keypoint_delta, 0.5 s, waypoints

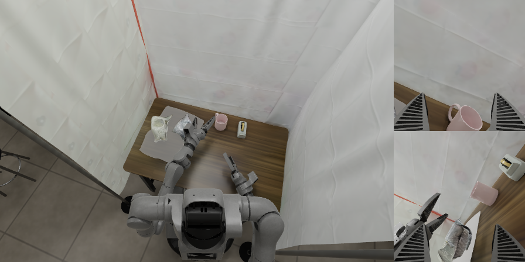R 185 1257 505, -39 -2 92, 38 91 19, 119. L 47 1179 725, 38 22 90, 84 -49 -24, 119. Camera 1375, 0 88 48, 100 0 0

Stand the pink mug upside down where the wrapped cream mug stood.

R500500500498496499502504501 L602524522522598455494509498
